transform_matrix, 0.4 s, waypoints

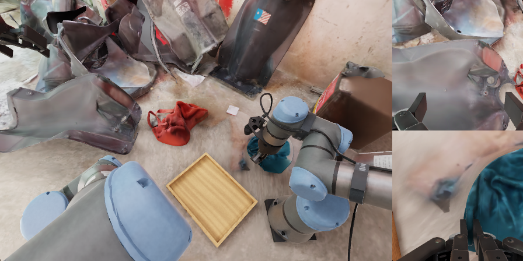R 209 -277 57, -1 0 -100, 60 -80 0, 9. L 366 405 425, 46 0 -89, -2 -100 0, 87. Camera -109 0 755, 55 -5 -83, -5 -100 2
right matrix: 0.801 0.599 -0.007 0.209 0.599 -0.801 -0.001 -0.277 -0.006 -0.003 -1.000 0.057; gripper: 0.009
left matrix: 0.890 -0.015 0.456 0.366 -0.015 -1.000 -0.004 0.405 0.456 -0.003 -0.890 0.425; gripper: 0.087

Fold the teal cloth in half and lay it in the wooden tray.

right matrix: 0.801 0.599 -0.005 0.208 0.599 -0.801 0.003 -0.274 -0.002 -0.005 -1.000 0.087; gripper: 0.000
